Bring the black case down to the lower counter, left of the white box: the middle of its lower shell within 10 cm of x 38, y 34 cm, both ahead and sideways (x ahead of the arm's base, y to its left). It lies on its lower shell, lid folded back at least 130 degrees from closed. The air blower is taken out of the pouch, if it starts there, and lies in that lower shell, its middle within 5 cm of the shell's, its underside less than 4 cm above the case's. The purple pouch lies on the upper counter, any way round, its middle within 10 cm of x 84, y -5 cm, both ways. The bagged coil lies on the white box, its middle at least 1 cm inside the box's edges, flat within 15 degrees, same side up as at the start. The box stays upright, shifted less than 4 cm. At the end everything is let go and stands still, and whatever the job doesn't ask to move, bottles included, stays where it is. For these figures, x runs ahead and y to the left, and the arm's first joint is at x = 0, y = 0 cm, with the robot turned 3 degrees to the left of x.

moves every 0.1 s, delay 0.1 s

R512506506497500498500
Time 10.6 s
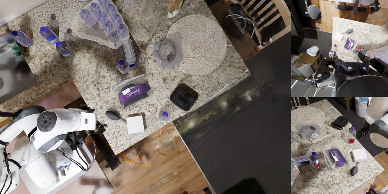C584 R450784254533594505437518576088e334723177

R524513512494500497500
R525513512494500496500
R533517515492500496500
R539517516491500495500
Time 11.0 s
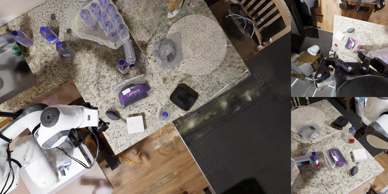C584 R454788256535593502437522574088e338720180

R545516519490501494500
R537511516492501496500
R538512518492501496500
R541512520492501495500
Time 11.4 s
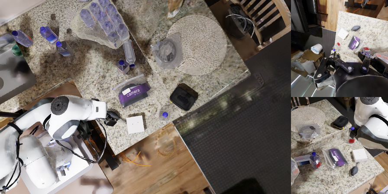C584 R463794260540592495437531572088e345713190

R545514522491501494500
R537511518492501496500
R538513520492500496500
R541513521492500495500
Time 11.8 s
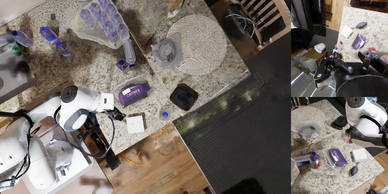C584 R472798265544589488439540568088e355708200

R546515523491500494500
R537512519494500496500
R539514521494500496500
R542515522493500495500
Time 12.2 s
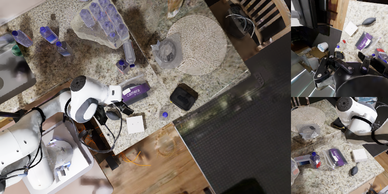C584 R482803269548586481440548564088e367705209

R546516524492500494500
R537513521494501496500
R538515521494501496500
R541514520493502496500
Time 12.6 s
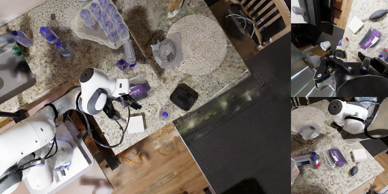C584 R491808274553582476442555560088e380705215

R545515522491501494500
R536512518493502496500
R538514520493502496500
R541514520492502495500
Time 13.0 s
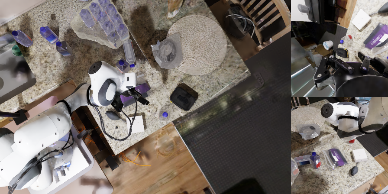C584 R501813278556577470444562555088e393707220

R545515522491501494500
R536513520493501496500
R537516522493501496500
R539516522493501495500
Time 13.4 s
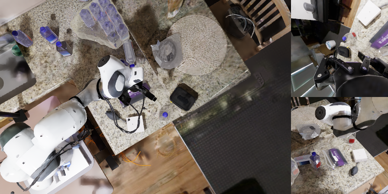C584 R511818283559572465447568550088e406712225

R543516524491501493500
R535513519493501495500
R537516520493502495500
R540517520493502494500
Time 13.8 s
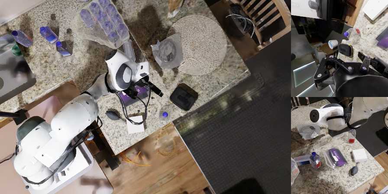C584 R520823288563567460449574544088e417719231

R545518521492501493500
R536515518493501495500
R537517518493501495500
R538516519493502495500
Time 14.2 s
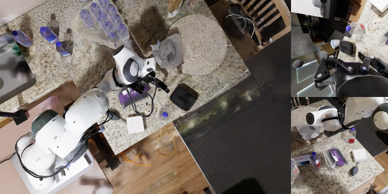C584 R529828292566562456452579539088e425727237

R539515519493501494500
R536515518493501495500
R531514516494501496500
R527511513494501497500
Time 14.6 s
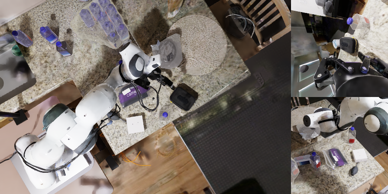C584 R537834296568556453456582535088e431737243

R524507511495500497500
R521504509495500497500
R518502507495500498500
R515501506495500498500
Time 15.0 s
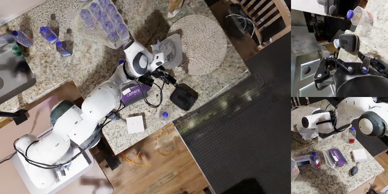C584 R542838299569554452457584533088e434744247

R514500506496500498500
R514500506496500498500
R513500505496500498500
R511498504496500498500
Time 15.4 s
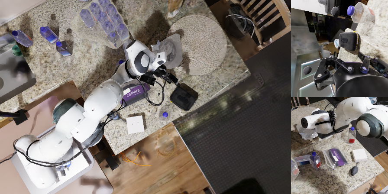C584 R545839300569553451458585532088e436747249

R509497503496500498500
R507496502497501499500
R506495501497501499500
R505494501497500499500
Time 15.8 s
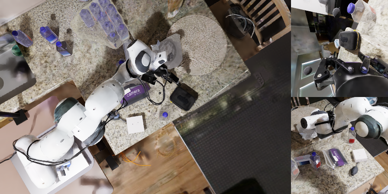C584 R546840301570552450459586531088e436749250

R504495501
R503496501
R502498501
hold
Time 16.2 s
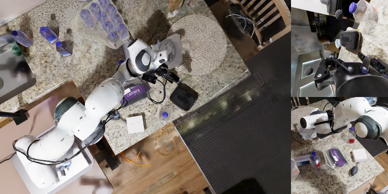C584 R547839301570550449459586529088e436750251

hold
hold
hold
hold
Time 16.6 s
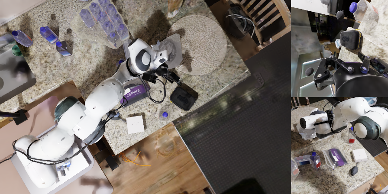C584 R547839301570550449459587529088e436751251

hold
R502514499
R503529499
R504530499
R506534500
R509533501
R513526499503500499500
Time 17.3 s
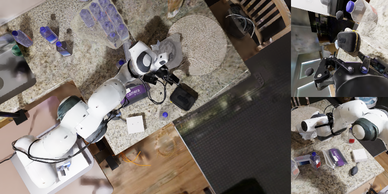C584 R548847300569549448458587526088e438755252

R517519497504500499500
R517509496504500499500
R516502496504500499500
R513498496504499499500
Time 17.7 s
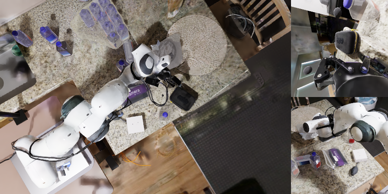C584 R551852298569549447459587527088e439759253

R512496496504499500500
R511496495503499500500
R511495494503499501500
R509492494503498501500
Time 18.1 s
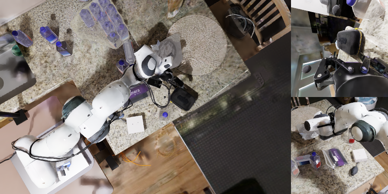C584 R554850296570548447460588528088e440759252

R508490494502498501500
R505484494502498501500
R502479494
R498474492502498501500
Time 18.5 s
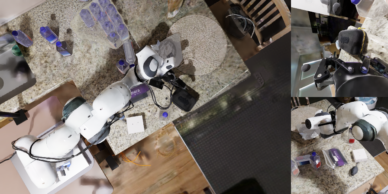C584 R557848294570548447461588528088e440758251

R494471489502498502500
R488475489502499502500
R483480490502499503500
R484498497502499503500
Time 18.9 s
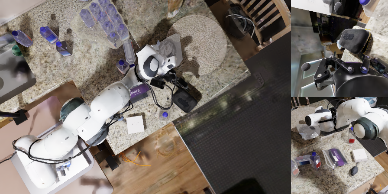C584 R558840294571547447462588527088e439755250

R487513502503499503500
R496520499503499503500
R505522495503500503500
R509512488503500502500
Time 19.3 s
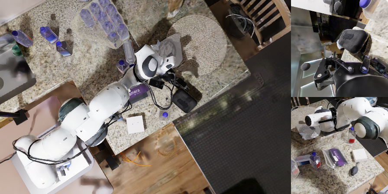C584 R557840294571547448461588527088e439753249

R511501484504500502500
R505486482504500502500
R496474480504499502500
R486469478503499502500
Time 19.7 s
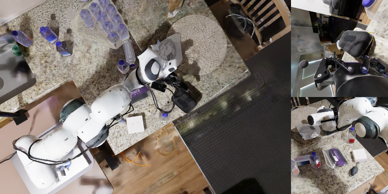C584 R560841289570547447461588527088e440753248

R477469473503499502500
R476479477503499503500
R478489482503499503500
R482498487503499503500
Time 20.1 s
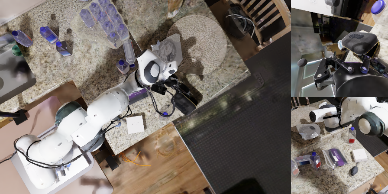C584 R559832285571547447462588527088e438746245

R484503491503499503500
R487504493504500502500
R489503494504500502500
R490502494503500502500
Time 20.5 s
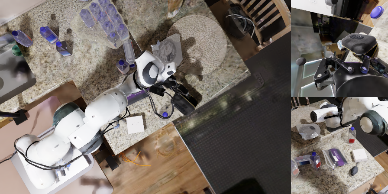C584 R557831284571548448461588527088e436742243

R491503494
R493504496
R495504498
R498503501
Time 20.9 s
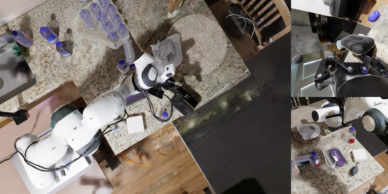C584 R555831282570550449459587529088e435740241

R501502502
R502501502
R502500502
R502500502
R502500502
R502500502
R502500502
R502500502
R502500502
R502500502
R502500502
R502501502
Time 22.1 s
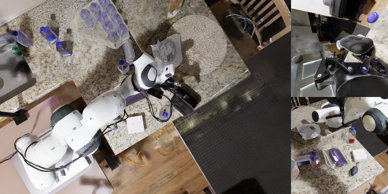C584 R554832282570550449459587529088e435739241

R502501501
R501502501
R501502500
hold
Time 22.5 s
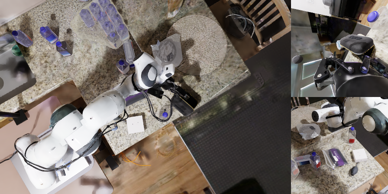C584 R554832282570550449459587529088e435740242

hold
hold
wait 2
R504501513503501504500
R508504528507502508500
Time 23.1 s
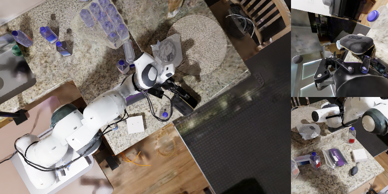C584 R555832282570550449459586529088e435740242

R508504528507502508500
R506510529510502512500
R502518526513503515500
R498523523516504519460
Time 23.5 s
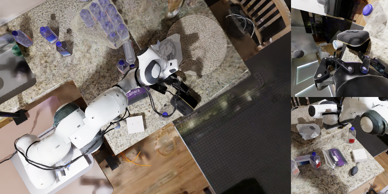C584 R555833290564560452452580536088e437744243

R497525520518504521460
R496525517519504521460
R496525516519504521460
R495527516520504521468
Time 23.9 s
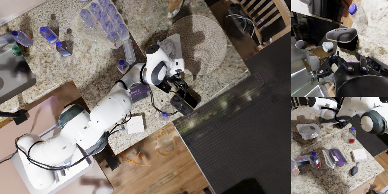C584 R552840295547579460440562550061e441749242

R495529516520504521478
R496535507518504519488
R497540498517504517500
R499542491512503511500
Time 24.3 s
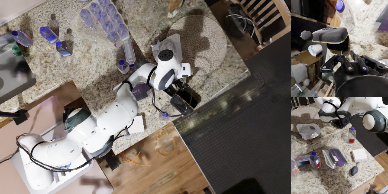C584 R549848298528592473432539562034e446754238

R501540489509502506500
R502531493505500503500
R500523498504500501500
R499512501
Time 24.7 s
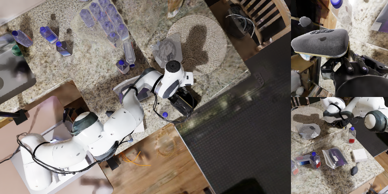C584 R550861294520596479430529566034e450759235

R500503502
hold
R501498501
R500498501502500499467
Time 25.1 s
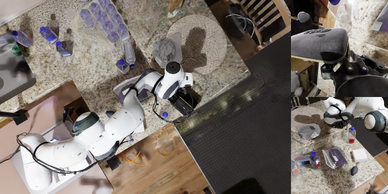C584 R550863294520596480430528566034e450761234

R500498500502500499467
R500498500501500500469
R498499498501500500479
R497499499500500500489
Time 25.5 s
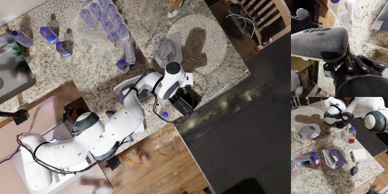C584 R550863294520596481430528566010e450760234

R497499499500500500493
R497499499500500500493
R497499499499500500493
R497499499
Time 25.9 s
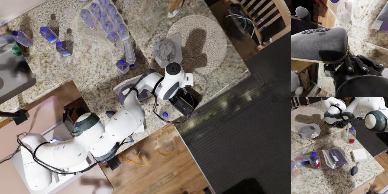C584 R550863294520596482430527566008e450760234

R498499499
R499499499
R500499499
R499486497501501501493
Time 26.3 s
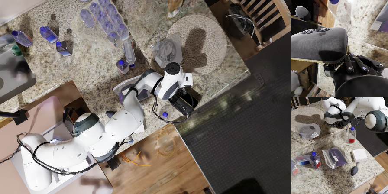C584 R550863295520596482430527566008e450759233

R498473496502501502493
R497460494503501504493
R495452493504500505493
R495462493502499504493
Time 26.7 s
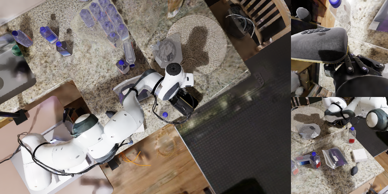C584 R550857294519597484430525567008e450757232

R495476495501499503493
R495490497
R495498499500499503493
R497499499
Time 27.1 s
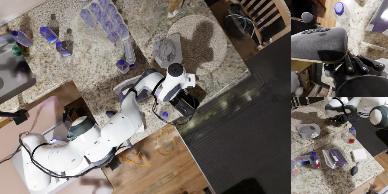C584 R549850293518597485430523568008e448752230

R499498499
R501496499
R502496499
R502496500
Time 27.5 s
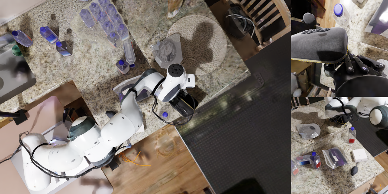C584 R548850293516598485430521568008e448752230

R502497501
R502499502
R502500502
R502501501
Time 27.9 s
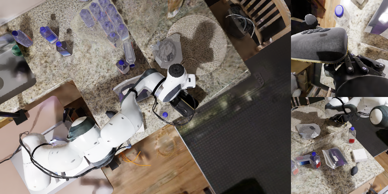C584 R548849292515598485429521567008e448752229

R502502501
R501502501
R501502502
R501502502
R501502502
R501502501
R501502501
R501502501
hold
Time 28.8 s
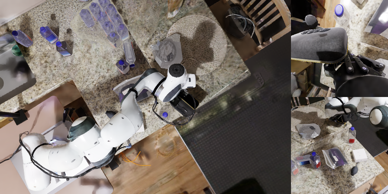C584 R548849293515598486429521568008e448752230

hold
hold
hold
hold
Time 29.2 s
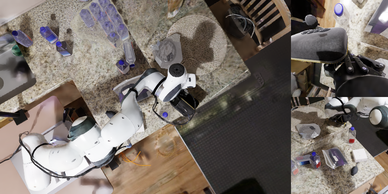C584 R548850293515598486429521568008e448752230

R486496503499498499493
R472493507499496499493
R469492507499496499493
R460488507500495499493
R454485506500495499493
R448483506500495498493
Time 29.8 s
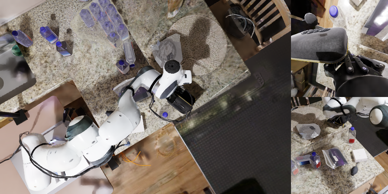C584 R542849297515598486426521564008e446749230

R455486502501496498493
R452486500501496498493
R450487499501496499493
R445487500501496499493
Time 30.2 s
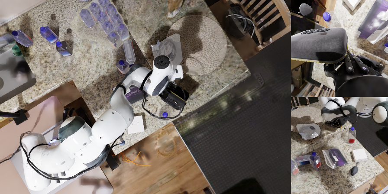C584 R531845302516598486422521559008e442741230

R454489499501497499493
R452489499501497498493
R451489500501497498493
R446489501501496498493
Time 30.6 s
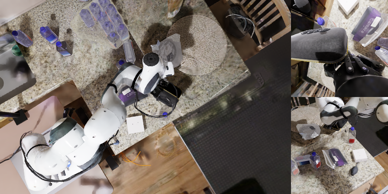C584 R520843305516598487419521555008e437734229

R454491499501497498493
R453492499501497498493
R451493499501497498493
R446494501501496498493
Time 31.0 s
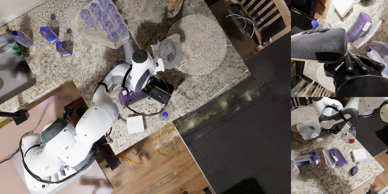C584 R509841308517598488416521551008e432729228

R455494499501497498493
R454495499501497498493
R452496499501497498493
R447497502501497498493
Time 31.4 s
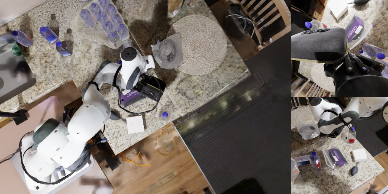C584 R497840311517598489414520547008e427724228

R456497500501498497493
R454498500501498497493
R453499500501497497493
R449500501501497497493
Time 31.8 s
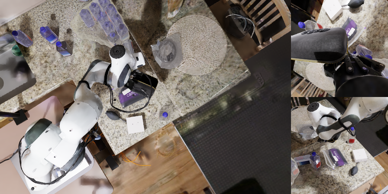C584 R485840315517598490412520543008e422721229

R457500499501498497493
R456500499501498497493
R455500499501497497493
R450500501501497498493
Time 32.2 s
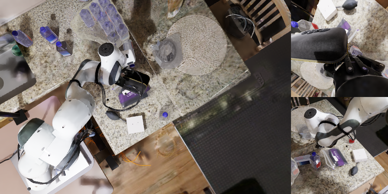C584 R474841318518598491410520539008e418719230

R458500499501498498493
R457500499501498497493
R456500500501497497493
R451501501501497497493
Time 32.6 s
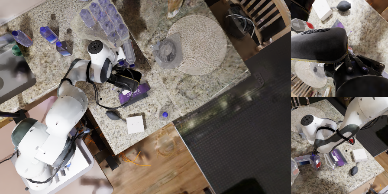C584 R462842321518598491408520535008e414717231

R460500498501498497493
R459500499502498497493
R458500499502497497493
R453501500502497498493
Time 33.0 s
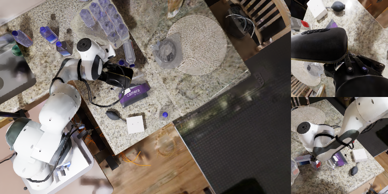C584 R450843325518598492407520531008e410716232

R461501498501498498493
R459501498501498497493
R458501499501498497493
R453502501501497497493
